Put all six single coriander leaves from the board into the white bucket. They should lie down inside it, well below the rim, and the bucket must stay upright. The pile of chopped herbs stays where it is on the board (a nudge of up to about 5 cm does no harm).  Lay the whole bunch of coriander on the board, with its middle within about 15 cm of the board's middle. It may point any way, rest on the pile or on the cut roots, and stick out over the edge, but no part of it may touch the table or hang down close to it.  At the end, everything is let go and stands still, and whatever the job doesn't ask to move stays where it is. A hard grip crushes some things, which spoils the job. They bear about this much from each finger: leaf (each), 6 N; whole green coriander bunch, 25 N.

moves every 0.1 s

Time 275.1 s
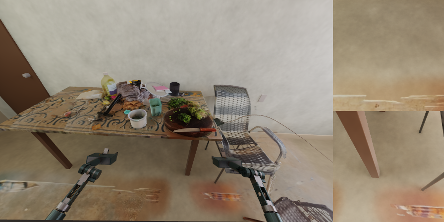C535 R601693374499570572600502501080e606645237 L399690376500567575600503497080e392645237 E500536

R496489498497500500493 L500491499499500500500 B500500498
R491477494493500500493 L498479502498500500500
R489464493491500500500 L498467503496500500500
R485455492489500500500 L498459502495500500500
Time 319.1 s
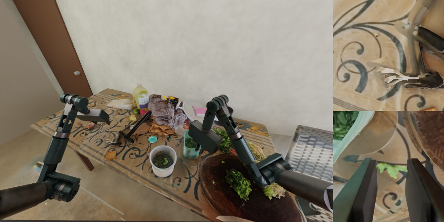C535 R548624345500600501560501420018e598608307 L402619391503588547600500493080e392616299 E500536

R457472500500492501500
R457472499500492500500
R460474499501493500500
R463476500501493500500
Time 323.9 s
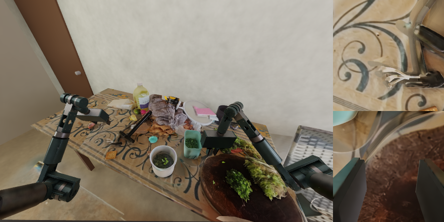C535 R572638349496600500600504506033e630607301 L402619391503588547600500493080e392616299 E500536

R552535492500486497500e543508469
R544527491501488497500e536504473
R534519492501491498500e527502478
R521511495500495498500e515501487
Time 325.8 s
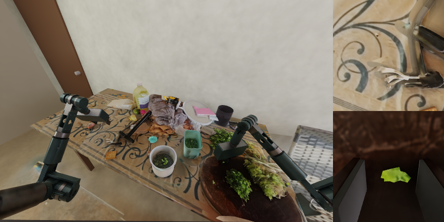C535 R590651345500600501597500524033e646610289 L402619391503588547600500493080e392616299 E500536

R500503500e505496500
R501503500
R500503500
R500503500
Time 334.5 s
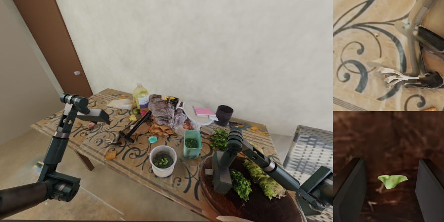C535 R566650317500600501523499597033e639612291 L402619391503588547600500493080e392616299 E500536

R502503501
R501503500
R500500500
hold
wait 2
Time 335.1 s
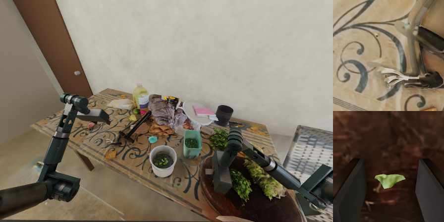C535 R567650317500600501523499597033e640611291 L402619391503588547600500493080e392616299 E500536

R501500500500500500483
R501500500500500500483
R500500500500500500495
hold
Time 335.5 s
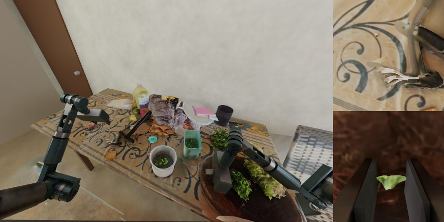C535 R567650317500600501523499597018e639611292 L402619391503588547600500493080e392616299 E500536

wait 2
R493488503
R485475506
R472471512
R463470515
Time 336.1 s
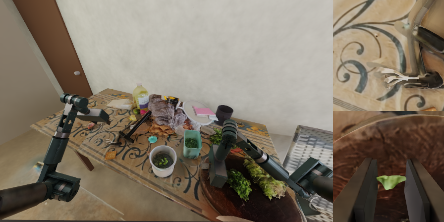C535 R559640321501600500524500597018e630608299 L402619391503588547600500493080e392616299 E500536

R459470516e458483532
R459472517e459479529
R459472517501501500500
R458471516
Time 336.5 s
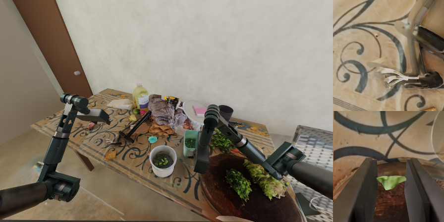C535 R541628328500600501525499597018e611601311 L402619391503588547600500493080e392616299 E500536

R459472516
R459472516
R462474514
R465476513
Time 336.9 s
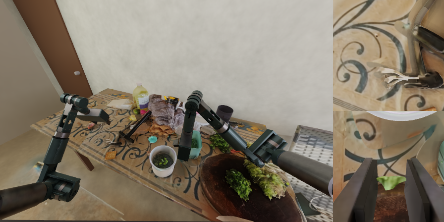C535 R525617335500600501525499597018e595592317 L402619391503588547600500493080e392616299 E500536

R480486507
R495496501
hold
hold
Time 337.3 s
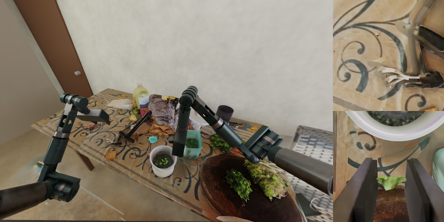C535 R521615336500600501525499597018e589589317 L402619391503588547600500493080e392616299 E500536

hold
R492505504499501501500e494503498
R475520513499502502500e482509493
R460539521499502503500e469516485
R453553520e460519479
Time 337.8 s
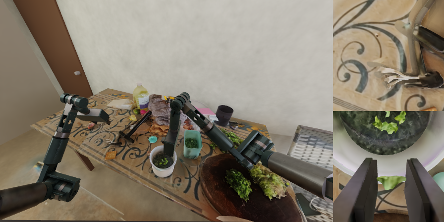C535 R510627344497600501527500596018e581593314 L402619391503588547600500493080e392616299 E500536

R457558514499500499500e459517477
R467552506499498498500e464512479
R480533499499498498500e478507485
R492512497e491502494
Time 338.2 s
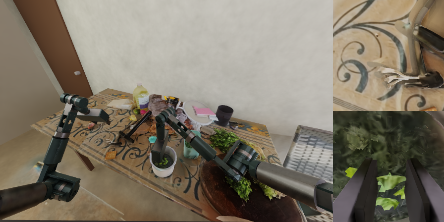C535 R499646347501600500526500597018e569598306 L402619391503588547600500493080e392616299 E500536

R498502499
hold
hold
hold
R500499500500500500510
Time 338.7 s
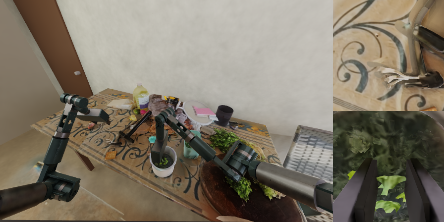C535 R498646346500600500526500597021e569598306 L402619391503588547600500493080e392616299 E500536

R500498500500500500510
R505486502
R510475503
R518465507e517484517
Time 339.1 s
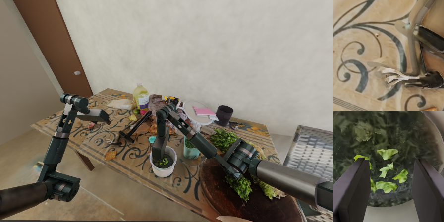C535 R500637347500600499525501597027e570595308 L402619391503588547600500493080e392616299 E500536

R525459508e522481521
R535462511
R541469511
R543472511
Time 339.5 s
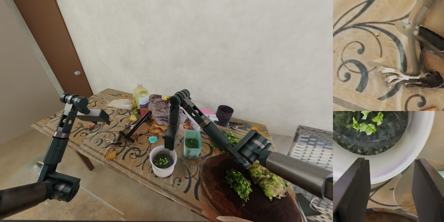C535 R516622350500600500525500597027e581590315 L402619391503588547600500493080e392616299 E500536

R543471510501501500500
R540474510501501500540
R537476509501501500540
R520487505501501500530
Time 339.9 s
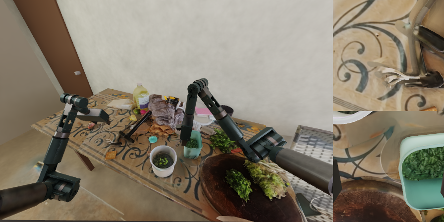C535 R531612354500600501526500596068e591588318 L402619391503588547600500493080e392616299 E500536

R505497502500501500512e506495503
Re503496502
hold
hold
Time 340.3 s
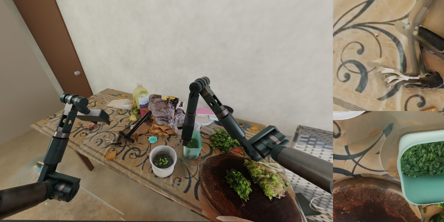C535 R532611354499600501526500596080e593587319 L402619391503588547600500493080e392616299 E500536

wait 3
R504503504e503501500
R518509515499500501500e513503500
R536517528e526506499
R555524537498501501500e536508498
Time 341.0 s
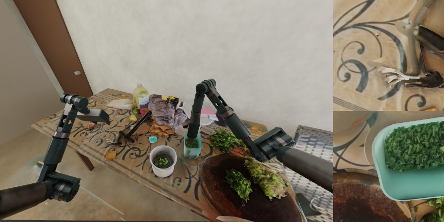C535 R543616363498600500526501597080e601588319 L402619391503588547600500493080e392616299 E500536

R573529542497502502500e545508495
R588532543498502502500e551508492
R602532540e554506488
R608530532500502499500e553504485
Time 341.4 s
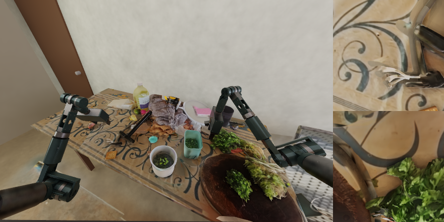C535 R576627379496600498527503596080e619591316 L402619391503588547600500493080e392616299 E500536

R609525523e550502483
R603520515501502498500e546500482
R590515507502502498500e539499483
R569509502501501498500e529498486
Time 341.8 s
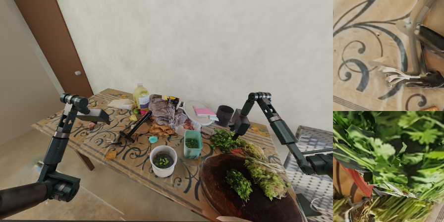C535 R619636387499600500528500596080e639591309 L402619391503588547600500493080e392616299 E500536

R541504500e516498492
R516501499e506500496
R503501500
hold
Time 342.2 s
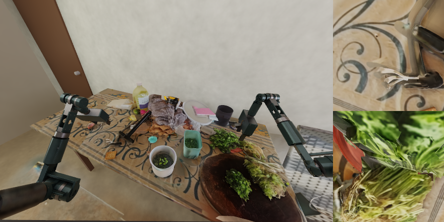C535 R631638387500600500530500595080e643591307 L402619391503588547600500493080e392616299 E500536

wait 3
R500506500501498499500
R500512500501496499500
R500508499
R500508499
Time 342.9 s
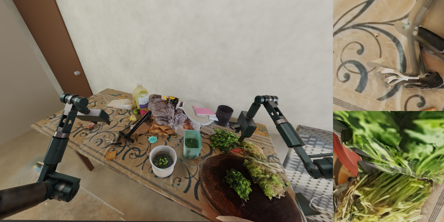C535 R631641387501600501526499596080e643592306 L402619391503588547600500493080e392616299 E500536

R500512500
R499508499
R499509499
R500513500
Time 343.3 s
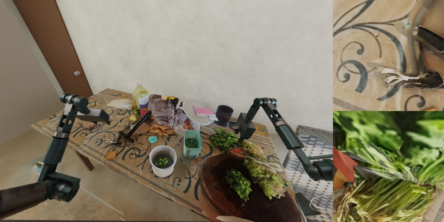C535 R631645387501600501526499596080e643594305 L402619391503588547600500493080e392616299 E500536

R500508500
R500508500
R500512500
R500508499
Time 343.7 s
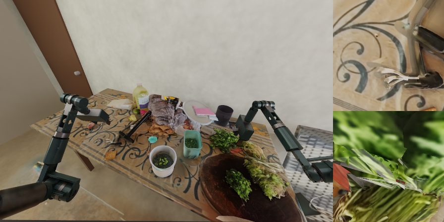C535 R631649387501600501526499596080e643595304 L402619391503588547600500493080e392616299 E500536

R500509499
R500513500
R500508500
R499508500
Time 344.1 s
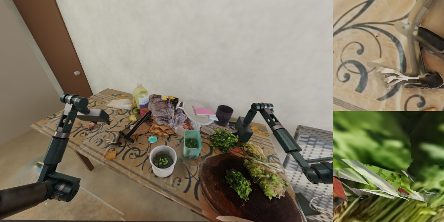C535 R631653387501600501526499596080e642596303 L402619391503588547600500493080e392616299 E500536

R500512500
R500508499500499500460
R500502499500499500460
R500500500500500500477
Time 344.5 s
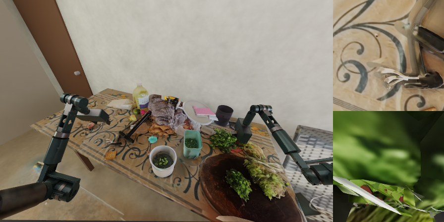C535 R631655387501600501526498597042e642597303 L402619391503588547600500493080e392616299 E500536

R500500500500500500491
hold
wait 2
R500492500500500500506
R500484500
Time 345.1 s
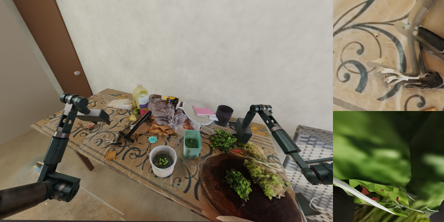C535 R631654387501600501525499597039e642597303 L402619391503588547600500493080e392616299 E500536

R500475500
R500468501
R500459502
R500452501
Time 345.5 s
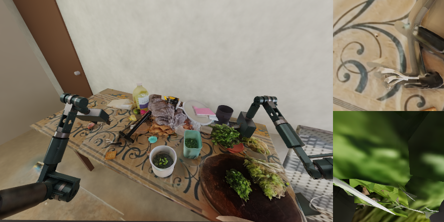C535 R630639386501600500525500597039e643592306 L402619391503588547600500493080e392616299 E500536

R499452498
R498454494
R496463485
R493471479
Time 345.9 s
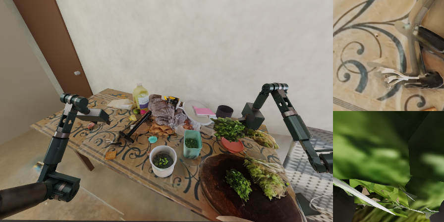C535 R628620381501600501525499597039e646586307 L402619391503588547600500493080e392616299 E500536

R493477475
R492480473
R494484476
R495487481
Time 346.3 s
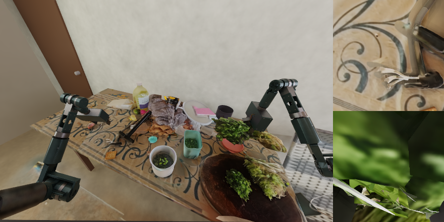C535 R625612370501600501525499597039e649588305 L402619391503588547600500493080e392616299 E500536

R497493490
R500498499
hold
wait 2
R499501498501501500500e502501498
